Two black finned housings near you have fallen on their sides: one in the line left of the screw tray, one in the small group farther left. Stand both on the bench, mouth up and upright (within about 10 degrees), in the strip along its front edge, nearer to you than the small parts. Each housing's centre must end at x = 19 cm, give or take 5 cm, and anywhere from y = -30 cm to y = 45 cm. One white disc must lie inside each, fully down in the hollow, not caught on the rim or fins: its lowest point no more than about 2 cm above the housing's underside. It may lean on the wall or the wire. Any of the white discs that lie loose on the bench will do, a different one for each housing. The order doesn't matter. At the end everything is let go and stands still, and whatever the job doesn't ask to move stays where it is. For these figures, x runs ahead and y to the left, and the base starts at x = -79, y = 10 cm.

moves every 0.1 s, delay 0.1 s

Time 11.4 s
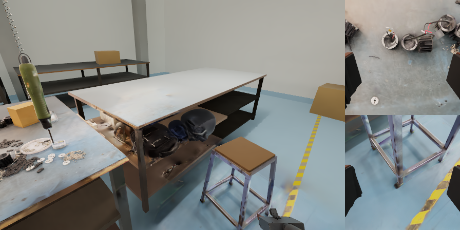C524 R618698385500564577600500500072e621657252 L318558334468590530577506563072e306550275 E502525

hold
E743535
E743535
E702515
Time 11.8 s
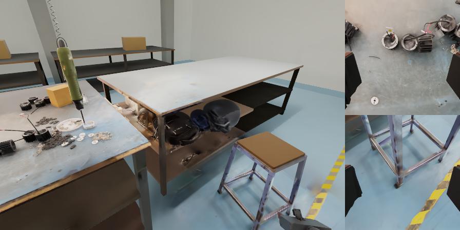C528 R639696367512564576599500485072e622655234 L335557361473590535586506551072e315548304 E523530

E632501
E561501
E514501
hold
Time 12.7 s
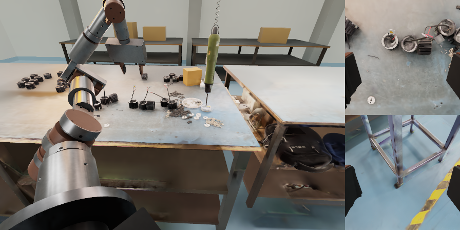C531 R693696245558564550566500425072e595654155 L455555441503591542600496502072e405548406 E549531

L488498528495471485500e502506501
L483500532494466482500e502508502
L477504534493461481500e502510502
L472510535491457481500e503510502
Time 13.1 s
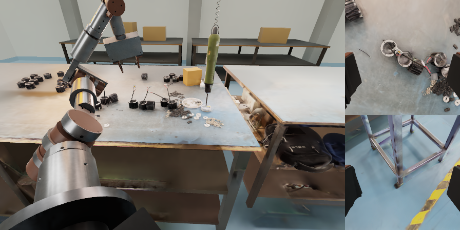C531 R693696245558564550566500425072e595654155 L448555453506593537585476547072e405550406 E549531

L468515534490455481500e503511502
L463521532488454482500e502511501
L461526528487454484500e502511501
L460531522486454486500e502511501
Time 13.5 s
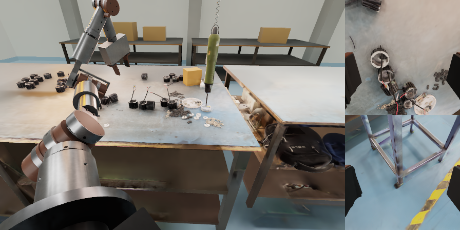C531 R693696245558564550566500425072e595654155 L432563467509596527526472592072e406555407 E549531

L461534516486456488500e501511501
L462536510486459491500e501511500
L466536505487464493500e501510500
L472533502488469494500e500509500
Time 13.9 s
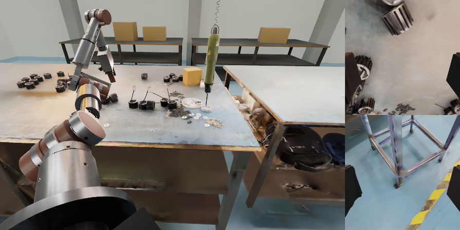C531 R693696245558564550566500425072e595654155 L416577472511598513463492593072e407559407 E549531

L477528499490475496500e500507500
L483521498492482497500e500506500
L490512498495490499500e500503500
L497504499499496500500e500502500
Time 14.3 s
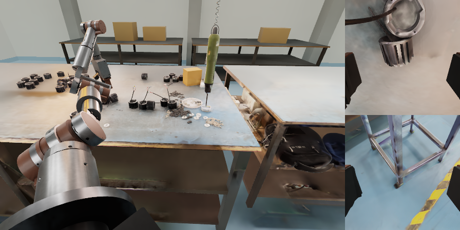C531 R693696245558564550566500425072e595654155 L409586471513599505439504579072e407561407 E549531

hold
hold
hold
hold
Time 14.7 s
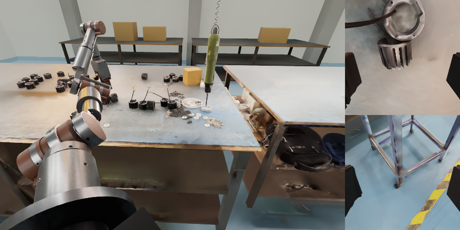C531 R693696245558564550566500425072e595654155 L409587471513599504438505578072e407560407 E549531

L504505500496498498500
L507510501492495497500
L505508501493496498500
L502508499497498500500
L501512499
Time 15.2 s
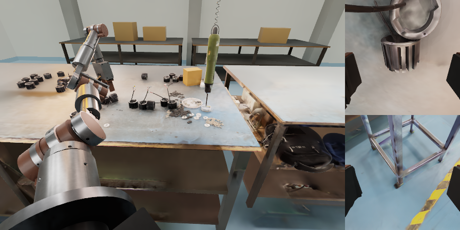C531 R693696245558564550566500425072e595654155 L411591471515599498434511574072e407559407 E549531

L503514500
L503515500
L502513500
L502513500
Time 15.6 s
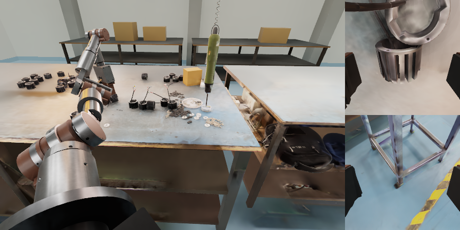C531 R693696245558564550566500425072e595654155 L412596471515599498434512574072e408564408 E549531

L503514500
L503515500
L502514499
L502513499
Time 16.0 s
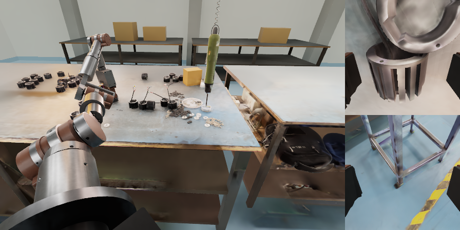C531 R693696245558564550566500425072e595654155 L413602471515599498434512574072e409570408 E549531

L502509500
L501506500e496504498
L500503500500501500495e495501498
L499501500500500500495
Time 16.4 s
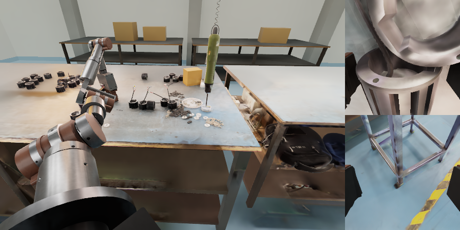C531 R693696245558564550566500425072e595654155 L413605471515599497435512575069e410572407 E549531

L500500500500500500490
L500500500500500500490
L500500500500500500490
L500500500500500500490
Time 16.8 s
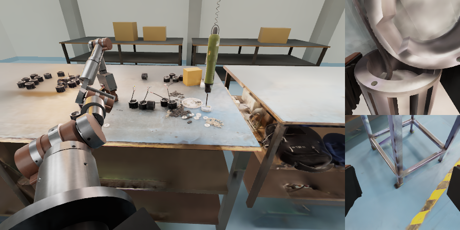C531 R693696245558564550566500425072e595654155 L413605471516599497435512575056e409572407 E549531

L500500500500500500490
L500500500500500500490
L500500500500500500490
L500500500500500500495
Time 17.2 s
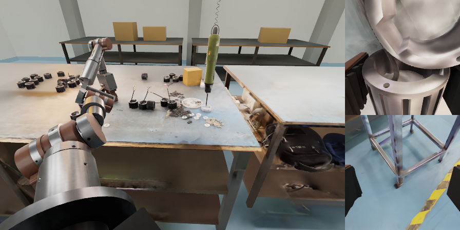C531 R693696245558564550566500425072e595654155 L413605471516599497435512575051e409572407 E549531

L500500500500500500495
L500494500500500500495
L500488500500500500505
L500486500
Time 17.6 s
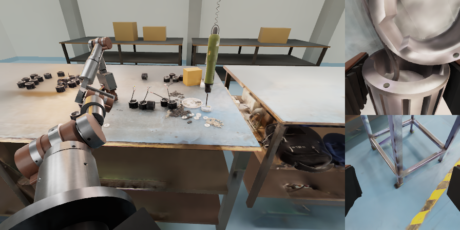C531 R693696245558564550566500425072e595654155 L413603471516599498435512575051e409570407 E549531

L500486500
L499486500
L499485500
L500485500
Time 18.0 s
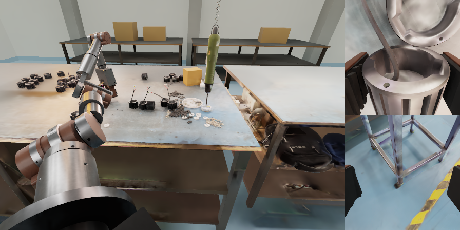C531 R693696245558564550566500425072e595654155 L413597471516599497435512575051e408565407 E549531

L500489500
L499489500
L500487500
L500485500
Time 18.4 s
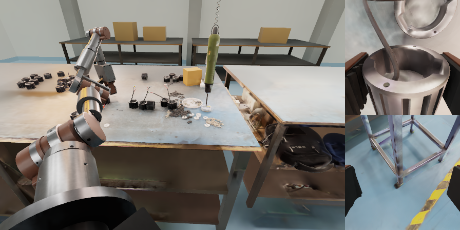C531 R693696245558564550566500425072e595654155 L414591471516599497435512575049e406557407 E549531

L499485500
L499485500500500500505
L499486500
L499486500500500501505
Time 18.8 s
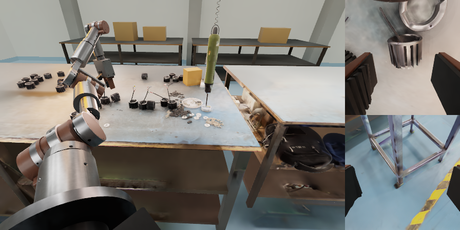C531 R693696245558564550566500425072e595654155 L414585471516599498435512575043e405551406 E549531

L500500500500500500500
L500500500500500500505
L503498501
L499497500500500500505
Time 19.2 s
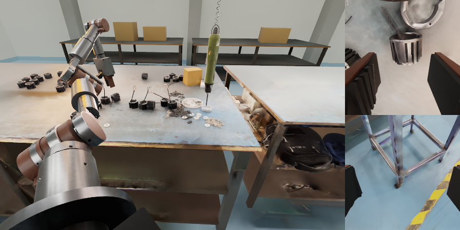C531 R693696245558564550566500425072e595654155 L414584471516599498435512575037e404548405 E549531

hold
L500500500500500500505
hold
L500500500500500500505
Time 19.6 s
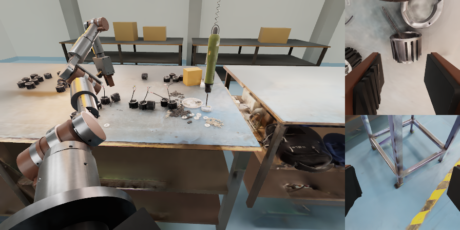C531 R693696245558564550566500425072e595654155 L414584471516599497435513575031e404547405 E549531

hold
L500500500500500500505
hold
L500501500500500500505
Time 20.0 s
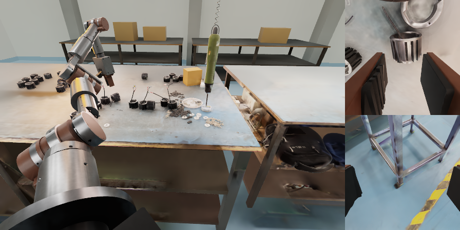C531 R693696245558564550566500425072e595654155 L414584471516599497435513575026e404547405 E549531

hold
L500500500500500500505
hold
L500500500500500500505
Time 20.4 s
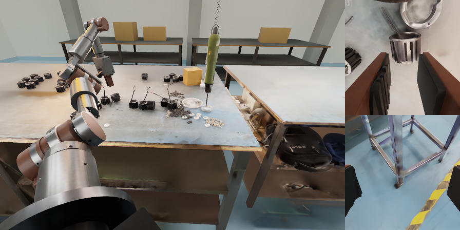C531 R693696245558564550566500425072e595654155 L414584471516599498435512575019e404547405 E549531

hold
L500500500500500500505
hold
L500500500500500500505
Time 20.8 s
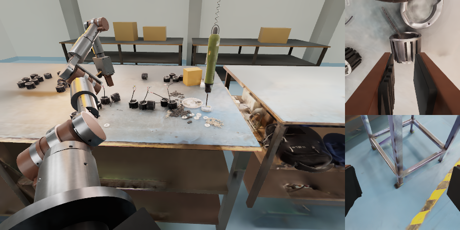C531 R693696245558564550566500425072e595654155 L414584471516599497435512575014e404547405 E549531

hold
L500500500500500500505
hold
L500500500500500500505
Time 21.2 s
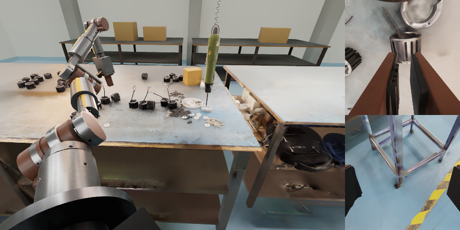C531 R693696245558564550566500425072e595654155 L414584471516599497435513575008e404547405 E549531

hold
L500501500500500500505
hold
L500500500500500501505
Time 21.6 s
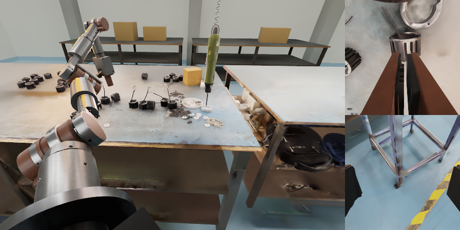C531 R693696245558564550566500425072e595654155 L414584471516599498435512575002e404547405 E549531

hold
L500500500500500500505
hold
hold
L499503500499498499540
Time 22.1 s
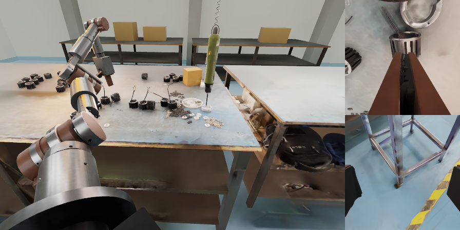C531 R693696245558564550566500425072e595654155 L414584471516599498435512575008e404547405 E549531

L499505501499497497540
L499505502499497497540
L499505501499497497532
L499505500499498498520
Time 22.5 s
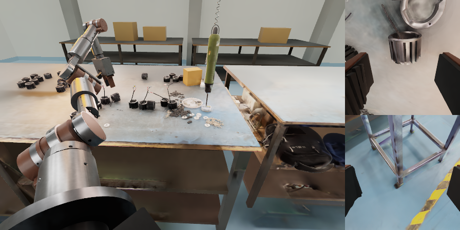C531 R693696245558564550566500425072e595654155 L413585472519598497432515572066e404547405 E549531

L500504501499498498505
L499503501
L499502501
L499502501
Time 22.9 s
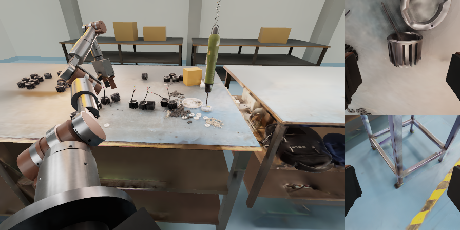C531 R693696245558564550566500425072e595654155 L414587472522598496431518571071e404548405 E549531

L499503500
L499503500
L500503501
L500503501
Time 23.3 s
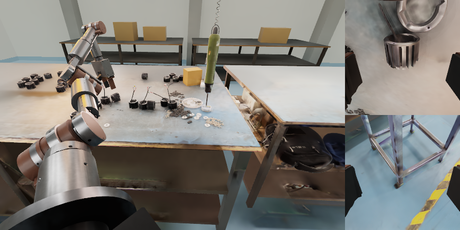C531 R693696245558564550566500425072e595654155 L413588472521598496431518570071e404548405 E549531

L499503501
L499503501
L500502500
L500503501
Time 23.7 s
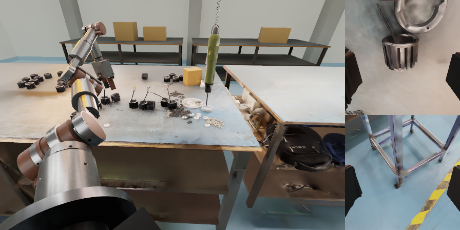C531 R693696245558564550566500425072e595654155 L412589473521598497431518570071e405549406 E549531

L499503501
L499502500
hold
hold
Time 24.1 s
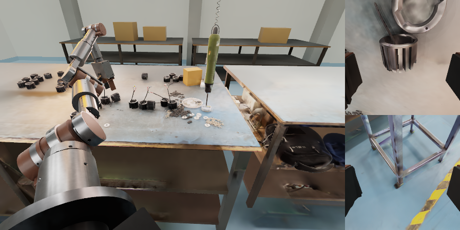C531 R693696245558564550566500425072e595654155 L412590473522598497431518570071e405551406 E549531

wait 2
L500506500500500497500
L501512499500501494500
L502509499500501496500
L503509500
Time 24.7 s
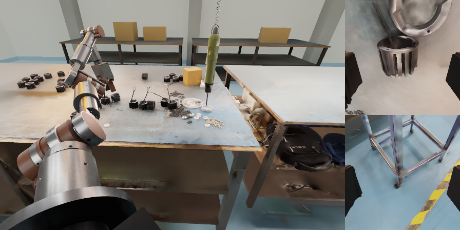C531 R693696245558564550566500425072e595654155 L412593472526596496433521571071e406555406 E549531

L503512500
L504514499
L505514499
L505514500
